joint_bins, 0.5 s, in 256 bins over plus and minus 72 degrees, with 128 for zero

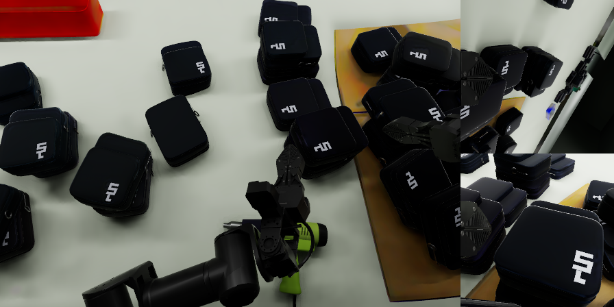R joints 1 -64 -6 -108 -153 19 -54, 503 -340 161, 55 36 -75, -58 -48 -66, 0. L joints -14 15 -65 -118 44 -2 68, 428 -89 167, 93 -18 -32, 0 -87 49, 0. Camera 160 47 779, 39 1 -92, 3 -100 0

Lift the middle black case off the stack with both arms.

128 128 128 128 128 128 128 0 128 128 128 128 128 128 128 0
